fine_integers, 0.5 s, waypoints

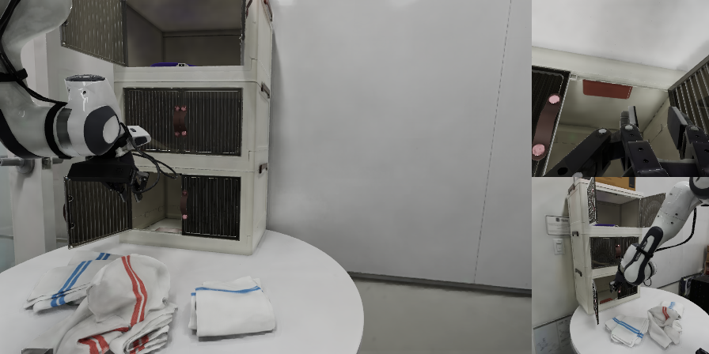R 711 139 188, 54 10 -83, -19 98 -1, 33. Camera 47 -354 347, 98 16 -12, 16 -99 3
71094,13898,18801,-2507,25436,615,3324

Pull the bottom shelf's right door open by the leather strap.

74256,7232,16053,-1025,24967,288,4234
